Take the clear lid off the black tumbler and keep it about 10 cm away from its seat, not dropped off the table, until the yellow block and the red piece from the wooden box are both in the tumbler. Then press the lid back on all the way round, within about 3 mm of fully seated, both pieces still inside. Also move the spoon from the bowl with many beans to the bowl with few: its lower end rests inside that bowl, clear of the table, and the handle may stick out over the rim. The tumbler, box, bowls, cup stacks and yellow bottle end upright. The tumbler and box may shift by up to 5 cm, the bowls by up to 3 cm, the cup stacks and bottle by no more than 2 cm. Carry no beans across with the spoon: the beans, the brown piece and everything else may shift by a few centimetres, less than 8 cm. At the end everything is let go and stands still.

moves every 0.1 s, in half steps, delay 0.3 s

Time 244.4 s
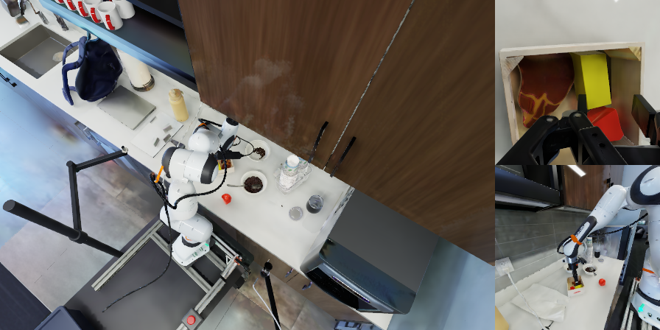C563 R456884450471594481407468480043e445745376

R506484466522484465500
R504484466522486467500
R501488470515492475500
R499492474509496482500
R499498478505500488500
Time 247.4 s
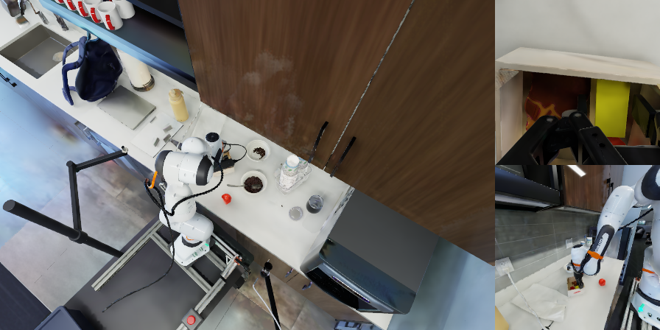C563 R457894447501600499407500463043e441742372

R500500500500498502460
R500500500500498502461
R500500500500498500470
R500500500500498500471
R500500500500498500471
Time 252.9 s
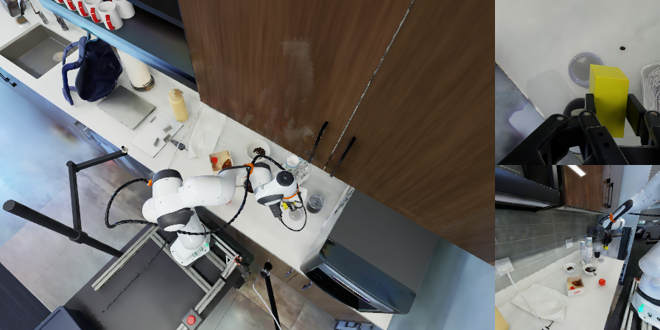C563 R552842371517599503461503592030e434736340

R622582536490524502490e661540529
R626584548500526500490e666550506
R626578556512526499490e661560477
R623562560520526497490e646564453
R617540557528528495490e627564438
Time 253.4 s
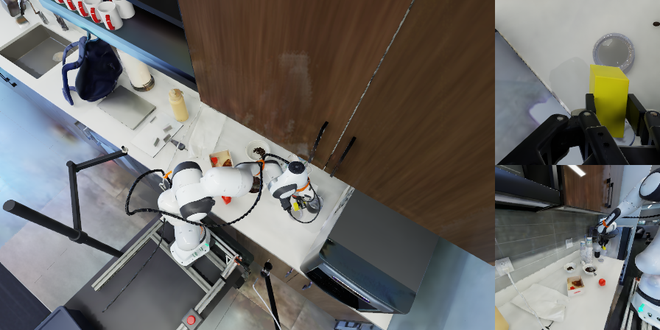C563 R568851372517598487474517595030e452739347

R608520553530526493490e603560433
R590504544530522493490e577550437
R564496535524516495490e552538452
R539496528516510497490e532524467
R519496523510504498490
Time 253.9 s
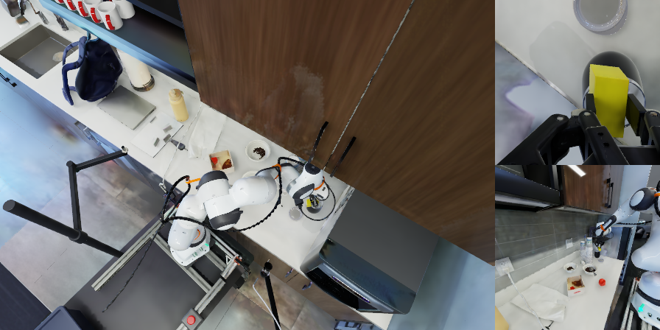C563 R587860380518598493490509599030e474748342

R505496520506500498490
R499496516
R497496514
R498496510
R498498508
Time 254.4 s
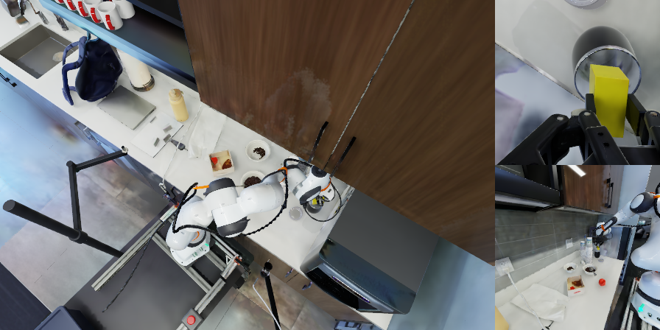C563 R594860382520598499496502600030e480752337

R498500504
hold
hold
hold
hold
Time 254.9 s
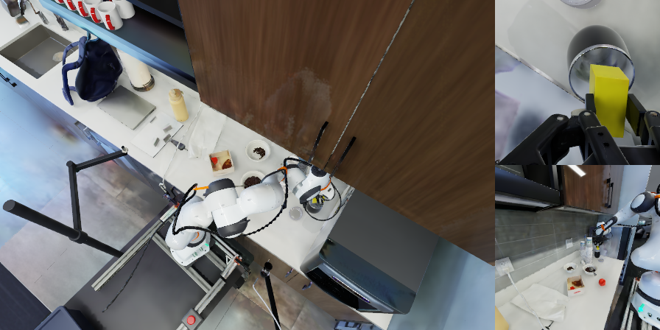C563 R594859384520598500496501600030e480752336

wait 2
R504504500
R508510502
R512512503
R514512503
R512514503
R510514502
R510512500
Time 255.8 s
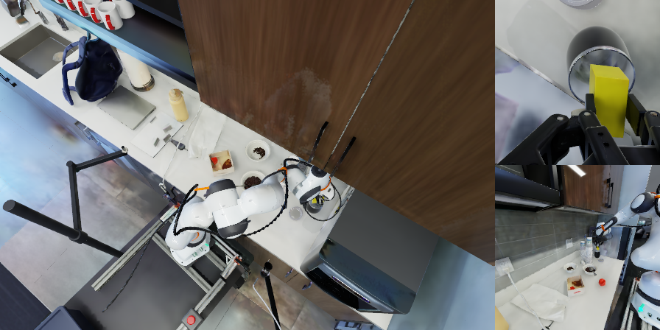C563 R594861384520598500495501600030e481753336

R510514500
R510516498
R508518498
R508518498
R506518500
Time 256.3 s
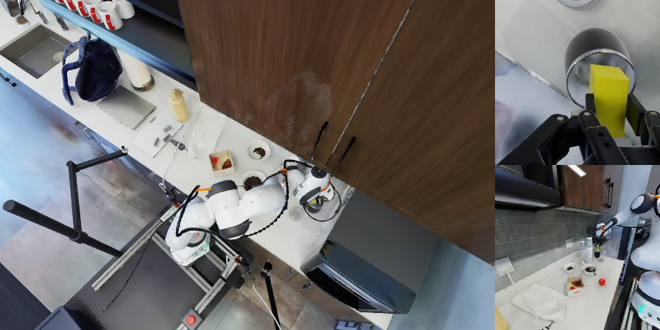C563 R594863384519598501495500600030e482754335

R500514500
R494512500
R492512500
R492512498
R496512496
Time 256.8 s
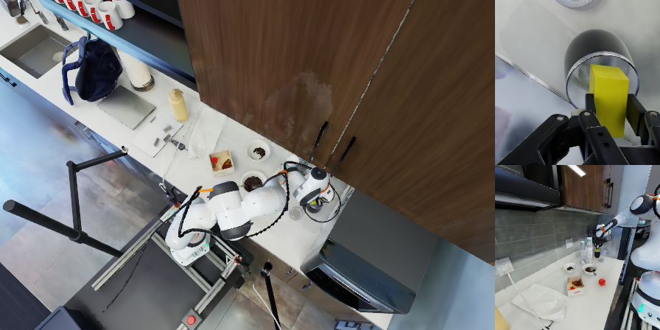C563 R594866384519598501495500600030e483755335

R498514494
R502516494
R504520496
R504522498
R504524498
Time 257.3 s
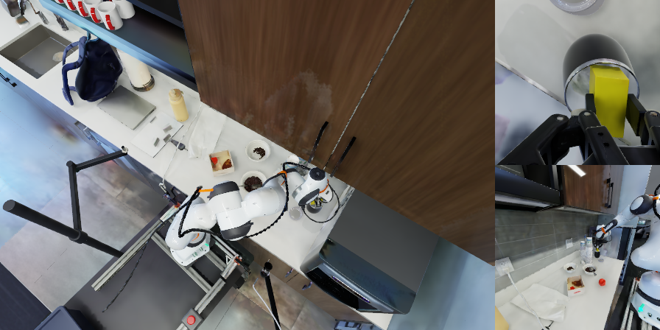C563 R593867384519598501495500600030e483755335

R506524498
R506524496
R506524496
R506520498
R506520498500502502490
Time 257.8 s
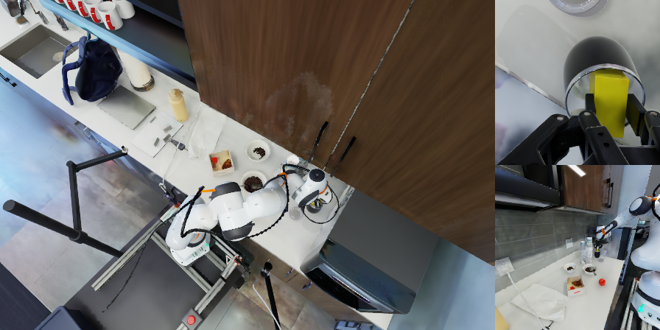C563 R593871384519598501495500600030e485756335

R506520498500502506490
R508520498498502510490
R510522498497502512490
R510522500497502514490
R510522500497502516490
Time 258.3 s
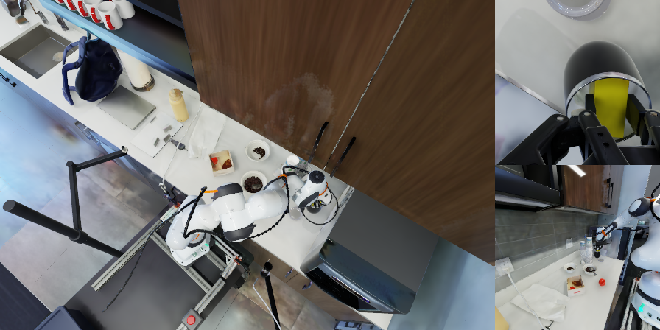C563 R593874384519598502495499600030e486758334

R508522502499500518490
R508522502499500518490
R508520504499498516490
R506514504501498512490
R506510506502496510490
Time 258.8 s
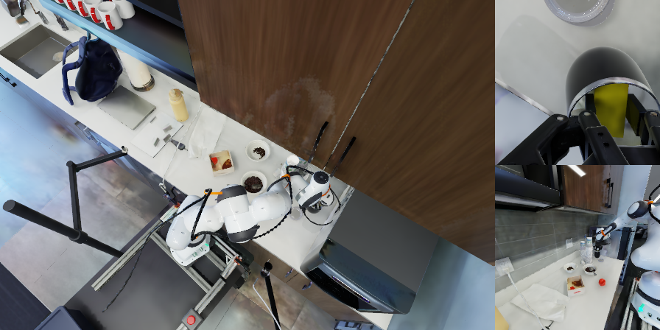C563 R593878383512599500497500600030e490761334

R504504504500496508490
R502502504500496508490
R502500504500496506490
R500500504500496506490
hold
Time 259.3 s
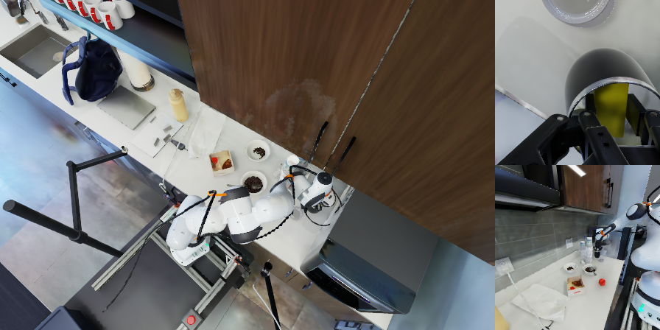C563 R594880383508600500497500600030e492764334

hold
hold
hold
hold
hold
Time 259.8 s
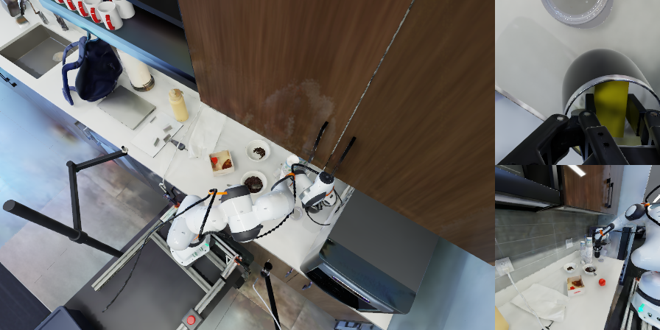C563 R594880384506600500496500600030e493765335

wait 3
R500498500500502500514
R500498500500502500508
R500498500500502500508
R500500500
R496478498
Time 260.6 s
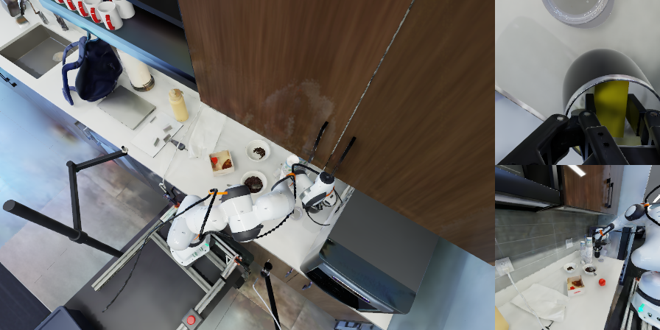C563 R594880384505600500495500600033e493765335

R496456498
R496432498
R494412498
R464406492
R437408487498496498500
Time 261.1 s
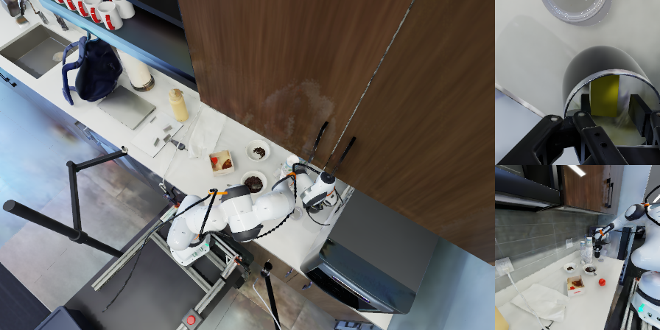C563 R595879384505600500496500600037e493765335

R391442479498494498508
R349476469496494498508
R323502464496494496505
R312516459494496494500
R307518465494496494500
